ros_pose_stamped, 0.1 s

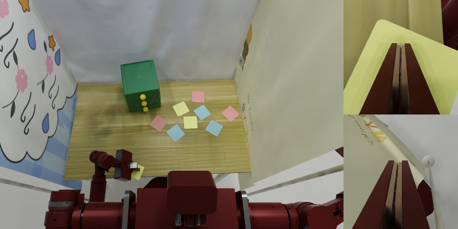R 264 -483 489, 29 1 -96, -65 -73 -21, 0. L 236 221 18, -4 -54 -84, -100 -3 7, 0. Camera -1 53 1313, 40 -1 -92, 0 -100 1
right_pose: {position: {x: 0.2639, y: -0.4834, z: 0.4894}, orientation: {x: -0.920, y: 0.364, z: -0.132, w: 0.060}}
right_gripper: {position: 0.0000}
left_pose: {position: {x: 0.2363, y: 0.2211, z: 0.0184}, orientation: {x: 0.695, y: -0.661, z: 0.178, w: 0.217}}
left_gripper: {position: 0.0000}

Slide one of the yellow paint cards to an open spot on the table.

right_pose: {position: {x: 0.2639, y: -0.4834, z: 0.4895}, orientation: {x: -0.920, y: 0.364, z: -0.132, w: 0.060}}
left_pose: {position: {x: 0.2311, y: 0.2357, z: 0.0166}, orientation: {x: 0.697, y: -0.660, z: 0.177, w: 0.218}}
